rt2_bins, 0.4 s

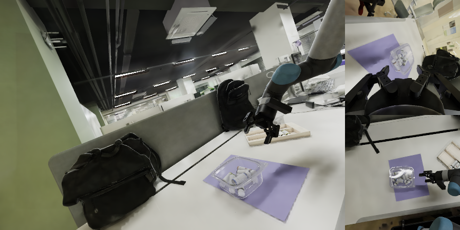R 466 36 144, 12 81 -57, 46 47 76, 84. Camera 148 548 404, 89 -46 -6, -45 -81 -37

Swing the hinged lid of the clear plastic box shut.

0 129 129 127 128 128 128 1
